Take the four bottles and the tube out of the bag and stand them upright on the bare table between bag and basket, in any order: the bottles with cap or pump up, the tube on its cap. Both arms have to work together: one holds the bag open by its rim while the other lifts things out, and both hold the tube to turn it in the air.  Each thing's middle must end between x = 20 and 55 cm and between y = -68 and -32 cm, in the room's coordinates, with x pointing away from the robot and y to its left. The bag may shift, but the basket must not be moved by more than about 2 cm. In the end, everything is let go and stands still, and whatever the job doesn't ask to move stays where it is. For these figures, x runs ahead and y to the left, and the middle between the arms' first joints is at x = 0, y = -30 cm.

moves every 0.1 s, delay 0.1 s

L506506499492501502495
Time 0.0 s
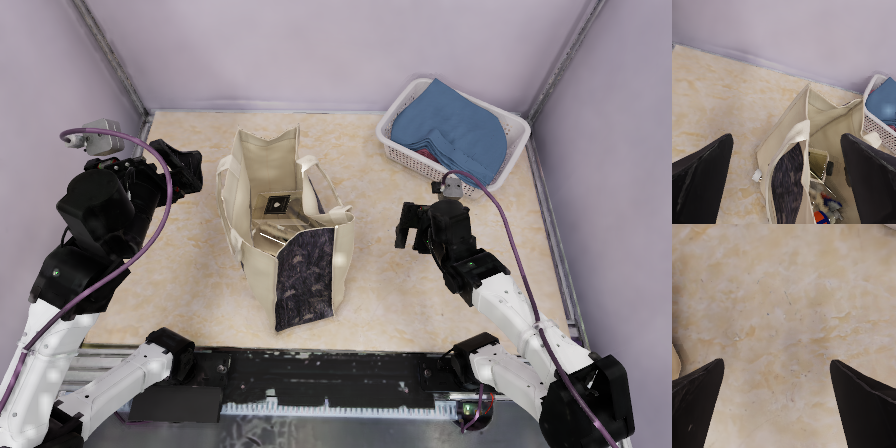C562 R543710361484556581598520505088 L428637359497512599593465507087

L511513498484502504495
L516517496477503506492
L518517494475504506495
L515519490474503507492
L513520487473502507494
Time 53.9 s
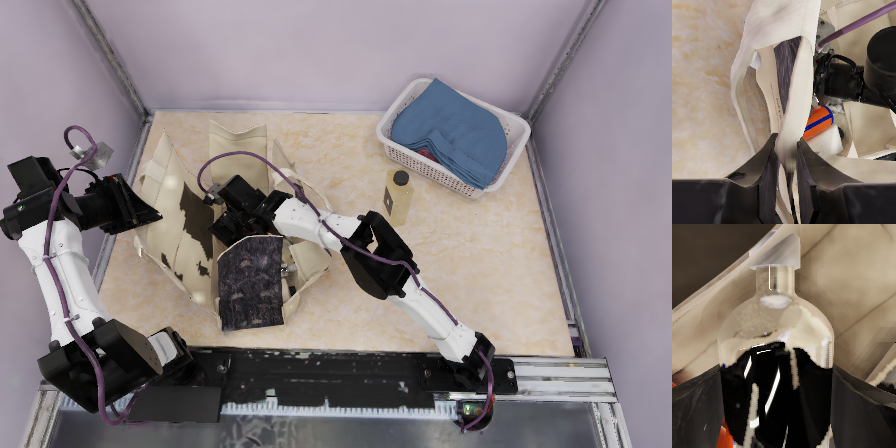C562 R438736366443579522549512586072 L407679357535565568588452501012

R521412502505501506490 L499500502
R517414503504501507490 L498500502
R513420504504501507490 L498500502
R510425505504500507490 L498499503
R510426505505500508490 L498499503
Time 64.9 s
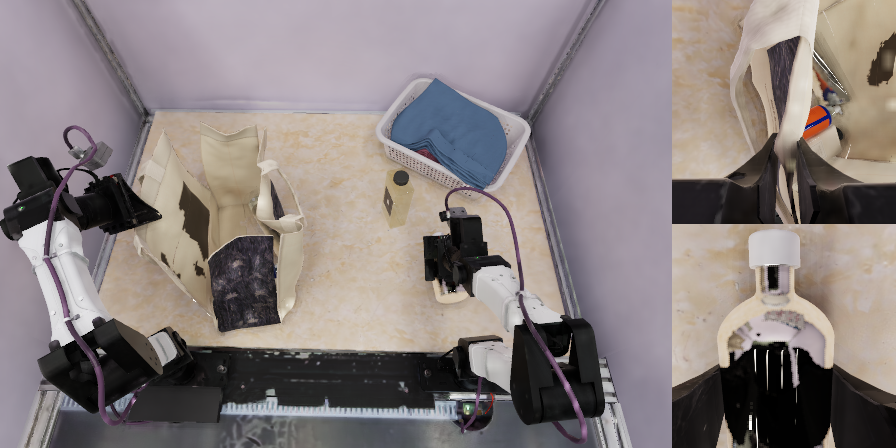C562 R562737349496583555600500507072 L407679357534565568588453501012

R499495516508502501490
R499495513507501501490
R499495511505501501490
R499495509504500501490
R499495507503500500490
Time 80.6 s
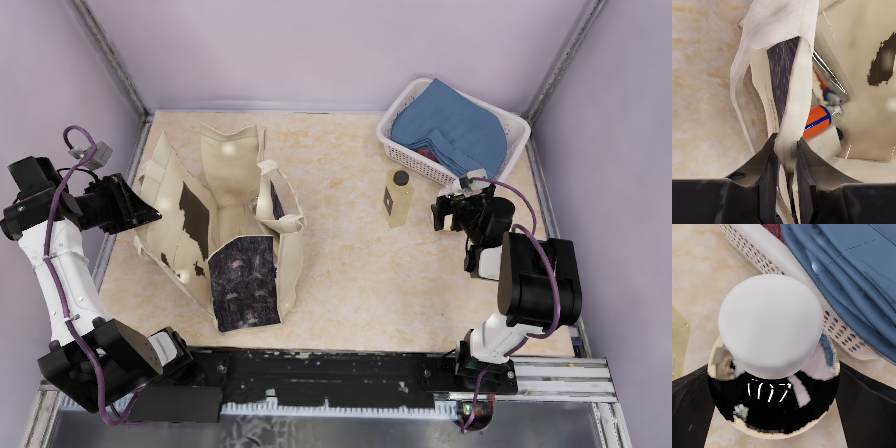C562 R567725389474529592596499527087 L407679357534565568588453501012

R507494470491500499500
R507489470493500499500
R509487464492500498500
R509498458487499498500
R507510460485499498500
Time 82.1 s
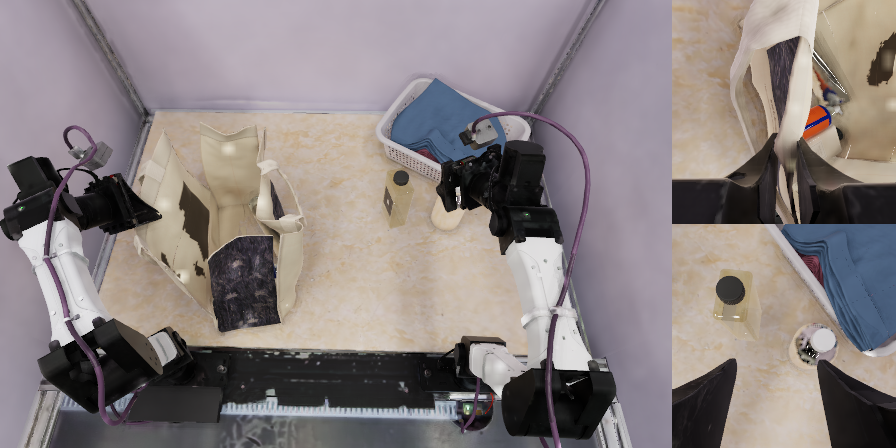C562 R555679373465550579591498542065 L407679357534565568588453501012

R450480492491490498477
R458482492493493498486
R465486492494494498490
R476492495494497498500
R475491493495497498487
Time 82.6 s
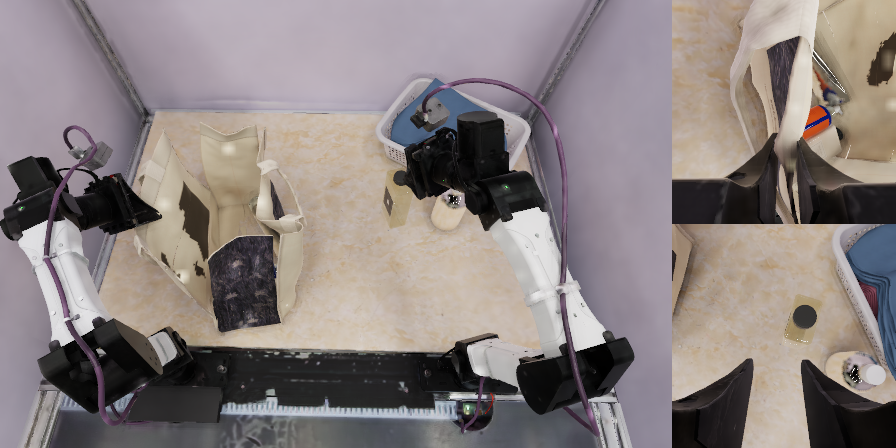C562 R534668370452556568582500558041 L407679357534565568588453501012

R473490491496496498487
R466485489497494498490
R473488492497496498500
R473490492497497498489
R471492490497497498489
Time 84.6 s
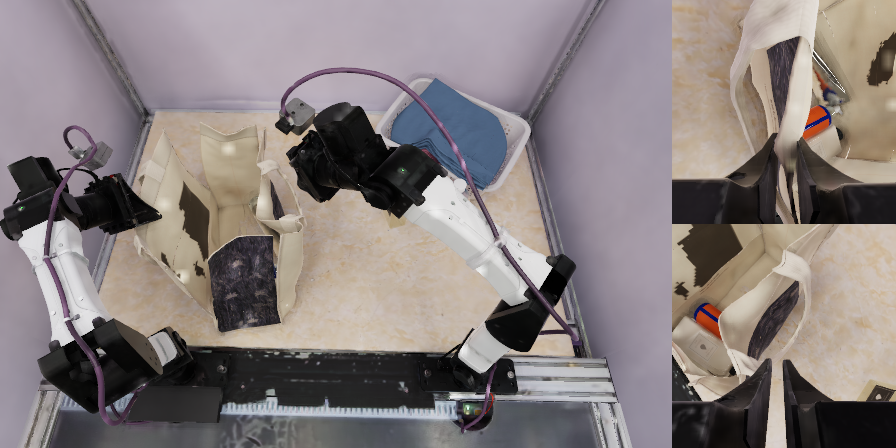C562 R480658359433555549560502580011 L407679357534565568588453501012

R456492511505501507500
R450490511506501508500
R457491510505501507500
R457493509504501507500
R456493509504501507500
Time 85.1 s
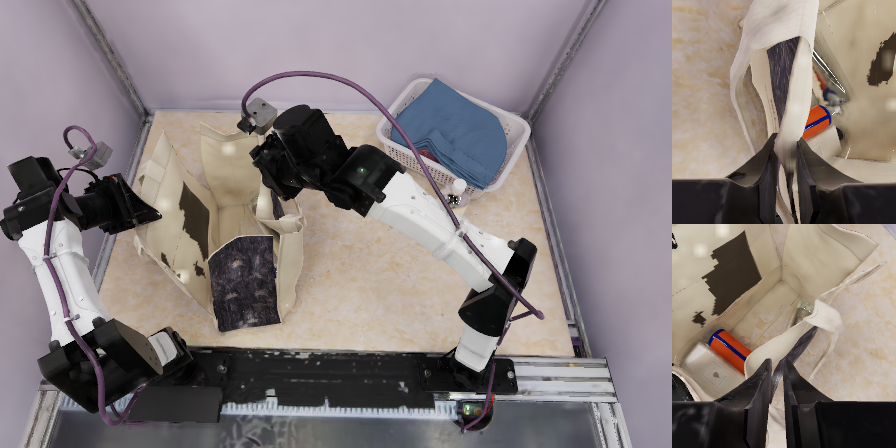C562 R465659360429551548557502582011 L407679357534565568588453501012

R450490509505500509500
R457493508505500508500
R457496507504500507500
R456495508504500507500
R449491509505500508500
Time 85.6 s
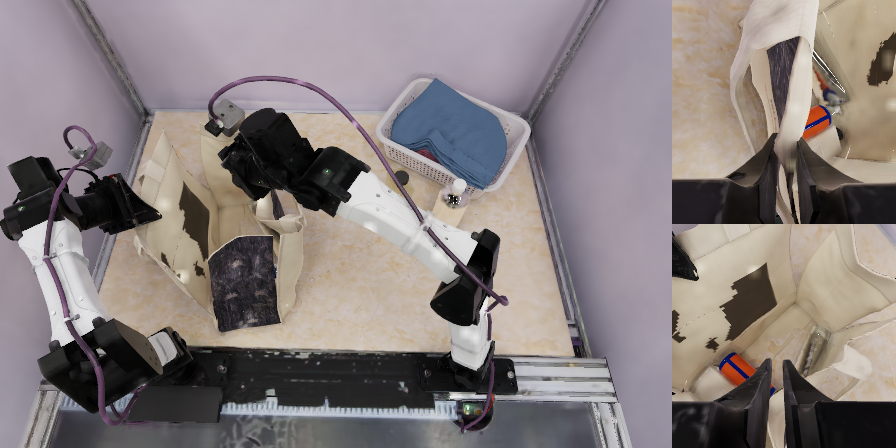C562 R450659361425546547554502584011 L407679357534565568588453501012

R457494506504500507500
R462508505502502504500
R465518505500503501500
R462522506499504501500
R470518505499504501500
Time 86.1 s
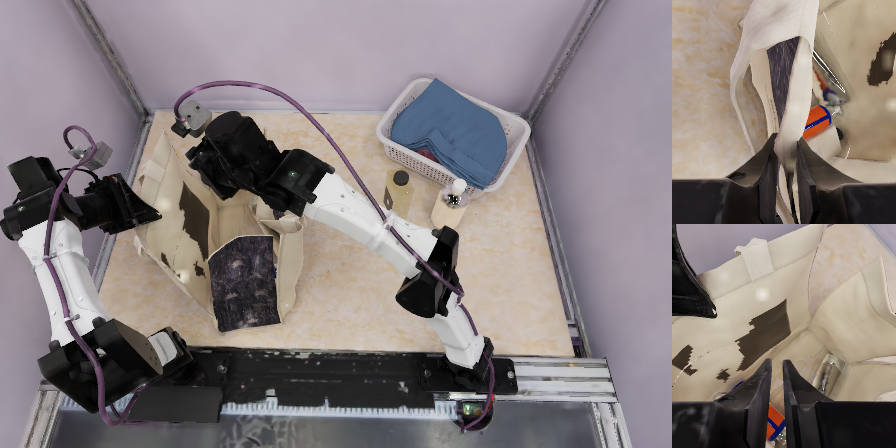C562 R434660362422541547552502585011 L407679357534565568588453501012

R482533503496506496500
R493540502494508493500
R496543503493510492500
R496539502494509494500
R496545501494509492500
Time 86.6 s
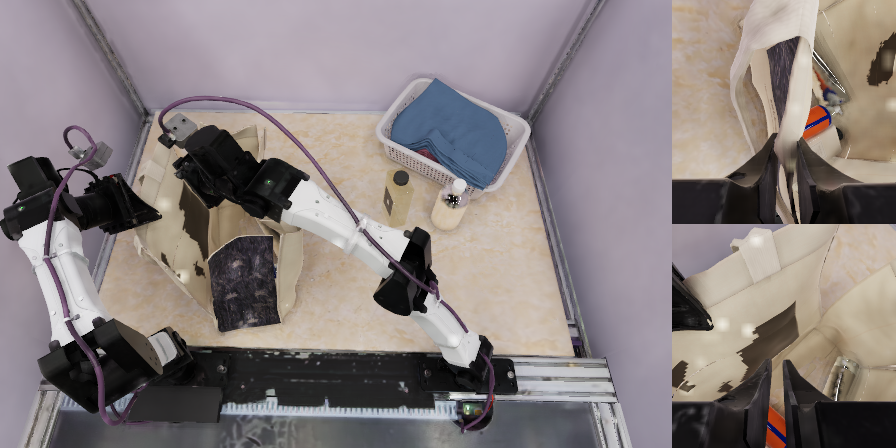C562 R429671363426547548556504583011 L407679357534565568588453501012

R497548501493509491500
R497556501492510490500
R497552501493509490500
R501552502493509490500
R505547503493510490500
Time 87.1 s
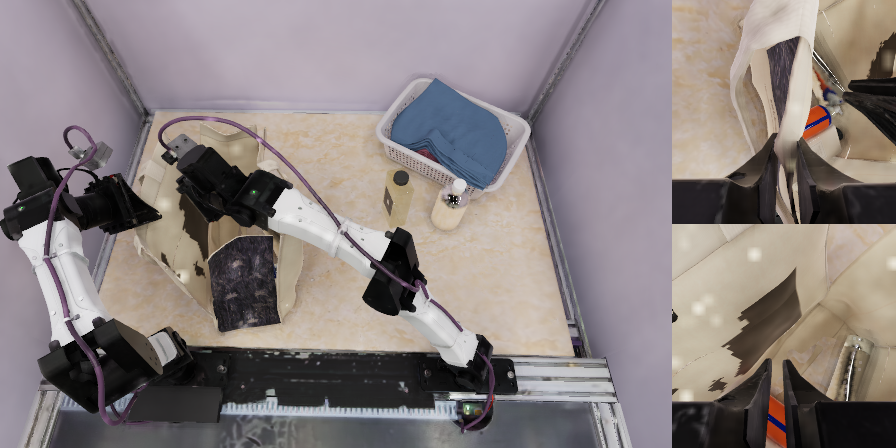C562 R429687362435559548562504578011 L407679357534565568588453501012

R507545504493511490500
R520539509492512488511
R533534513491512485511
R545526516491512484509
R548523519492513486523
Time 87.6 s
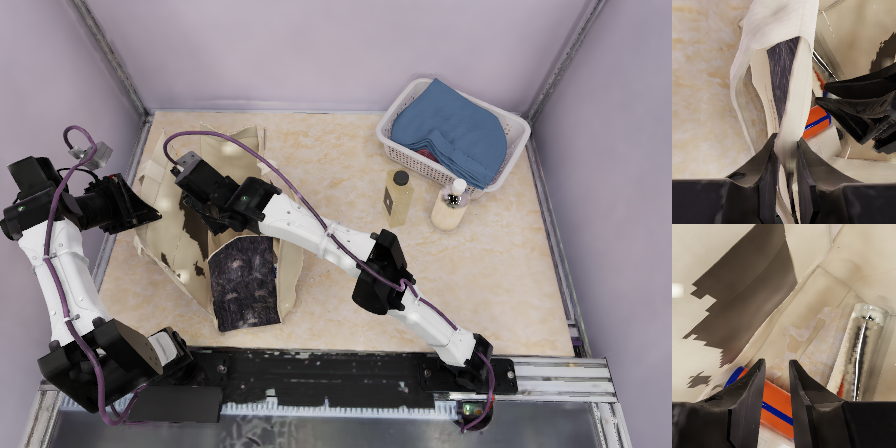C562 R432699361447571546568504573021 L407679357534565568588453501012

R551528523493514487523
R548531521494513487516
R538518514496510491500
R527503512500508496526
R521498511501507499526
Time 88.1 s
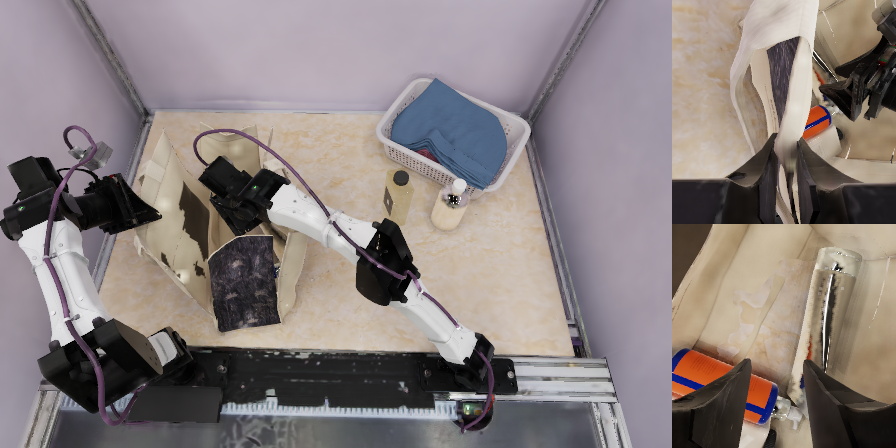C562 R447713366465583542576499565047 L407679357534565568588453501012

R519498511502507499520
R516497515503508500500
R514497516503507501500
R514497515503507500500
R513495514503507500500
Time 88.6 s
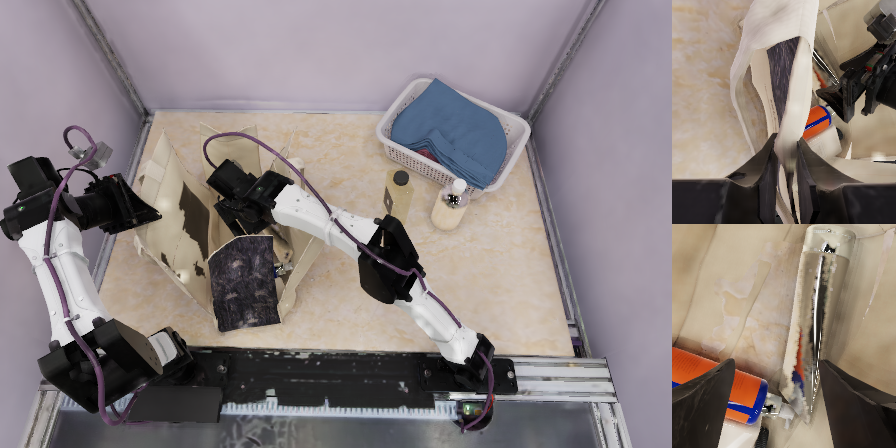C562 R451718367469586541578498563070 L407679357534565568588453501012

R512494514503507501500
R513495513503506500500
R514496513503506500500
R513493513504506500500
R511490512504505501500
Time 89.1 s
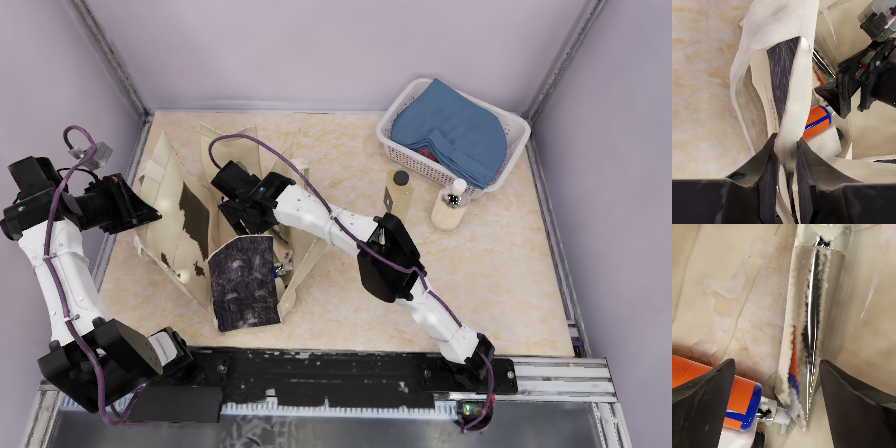C562 R453720368470586541579498562070 L407679357534565568588453501012

R510487511504505501500
R510487511504505501500
R510487511504505501500
R510487511504505500500
R509488510504505500500
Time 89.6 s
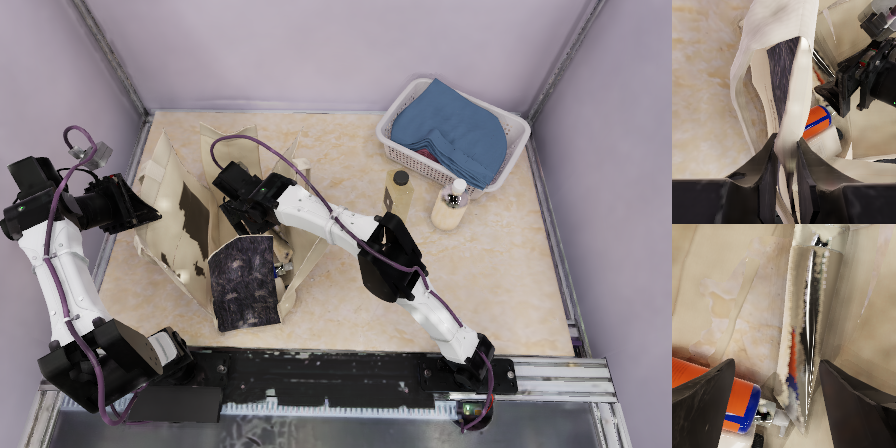C562 R453720368470586542579498561070 L407679357534565568588453501012

R507491509503504500500
R504495505
R502499501
R501502499
R500502499
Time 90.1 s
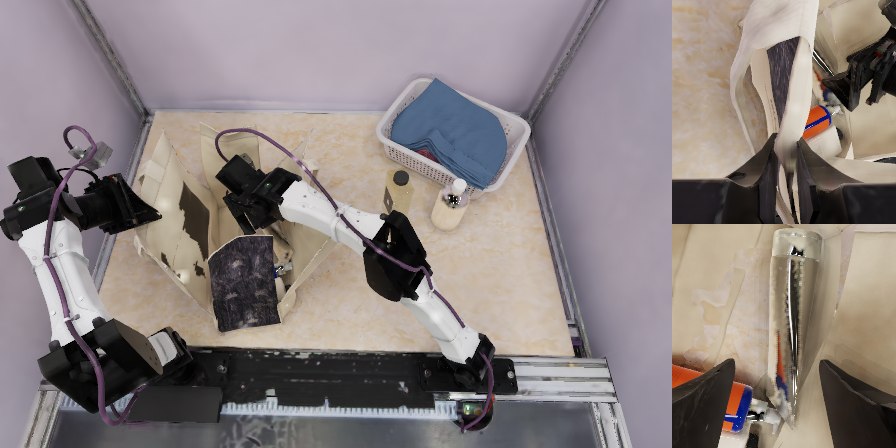C562 R455717371471584546582497557070 L407679357534565568588453501012

R500502498
R500502498
R500502498
R500502498
R500502498
R500502498
R500502498
R497514504
R494526510
R492537513500500498500
R490545516501501497500
R491545514501501496500
R492543510504502494500
R492535508506502493500
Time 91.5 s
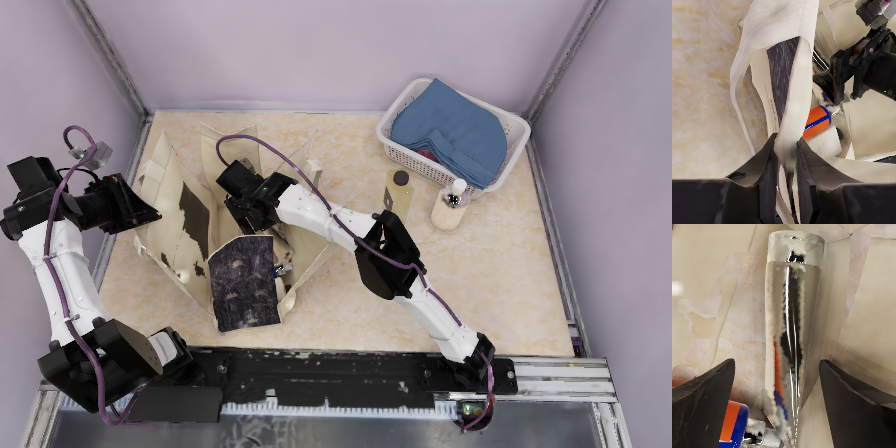C562 R454725373474585546583495556070 L407679357534565568588453501012

R494529506507503493500
R494532504505502493500
R495532503504502494500
R496532502503502495500
R495529501502501496500
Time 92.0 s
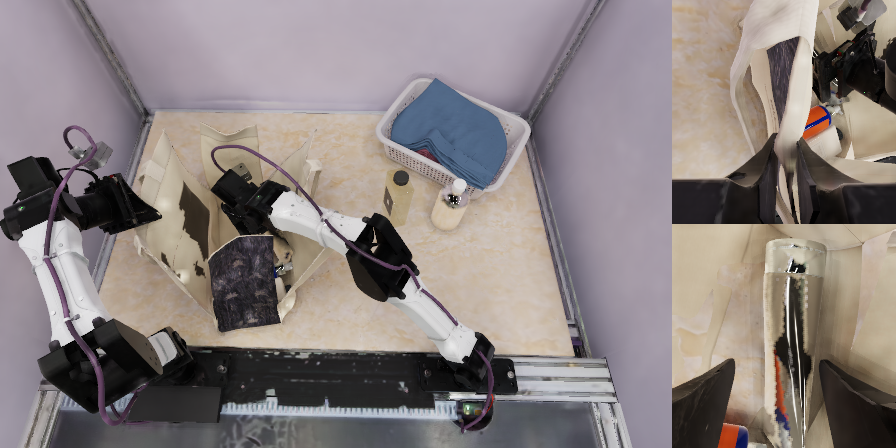C562 R453729374478583552583488554070 L407679357534565568588453501012

R495528500501501496500
R495530499501501496500
R495532499501501496500
R495533499501501496500
R497531499500501496500
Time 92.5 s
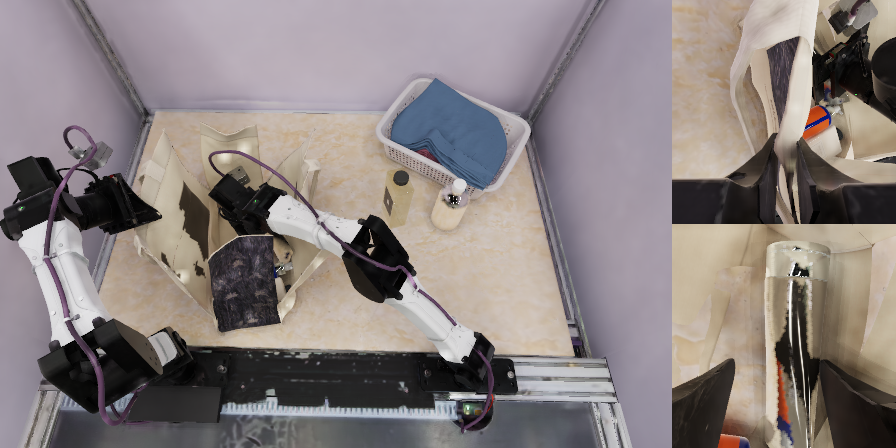C562 R452731375480581554584485553070 L407679357534565568588453501012

R497529498499501496500
R497528498499501497500
R497528497498501497500
R497528497498500497500
R497528497498500497500
